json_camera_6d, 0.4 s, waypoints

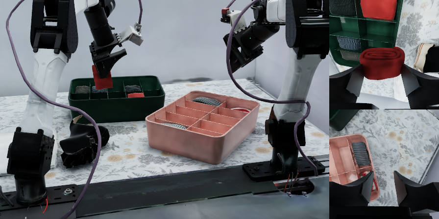R 224 -139 1328, -46 35 82, 71 -41 57, 44. L -188 -119 1318, 25 80 54, 21 50 -84, 74. Camera 539, 0 -93 -36
{"right": {"position": [0.224, -0.139, 1.328], "rotation": [-0.536, -0.842, 0.059, 0.710, -0.412, 0.571], "gripper": 0.044}, "left": {"position": [-0.188, -0.119, 1.318], "rotation": [0.945, -0.325, 0.045, 0.213, 0.502, -0.839], "gripper": 0.074}}

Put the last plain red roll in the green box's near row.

{"right": {"position": [0.224, -0.139, 1.328], "rotation": [-0.535, -0.843, 0.058, 0.710, -0.411, 0.571], "gripper": 0.044}, "left": {"position": [-0.210, -0.126, 1.338], "rotation": [0.945, -0.324, -0.036, 0.149, 0.528, -0.836], "gripper": 0.071}}
